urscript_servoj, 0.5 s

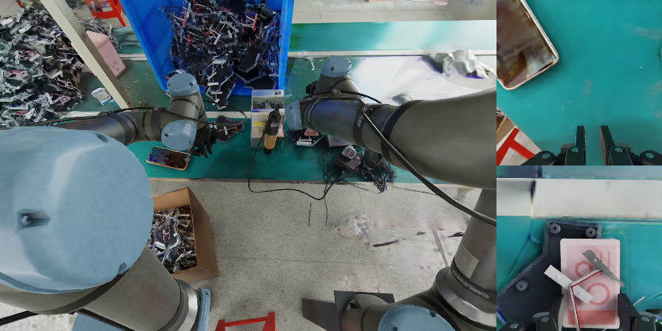R joints -70 -122 -97 -47 90 17, 655 -210 25, 9 1 -100, 4 -100 0, 54. L joints -87 -105 -115 -51 90 -46, 511 198 57, 0 0 -100, 76 -65 0, 17. Camera 71 -4 738, 49 6 -87, 5 -100 -4
servoj([-1.2165, -2.1284, -1.6977, -0.8179, 1.5670, 0.3034]) # right
rq_move(97) # right
servoj([-1.5131, -1.8391, -2.0114, -0.8862, 1.5628, -0.8100]) # left
rq_move(205) # left

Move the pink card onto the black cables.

servoj([-1.2488, -2.1735, -1.6185, -0.8610, 1.6106, -0.0573]) # right
rq_move(127) # right
rq_move(203) # left
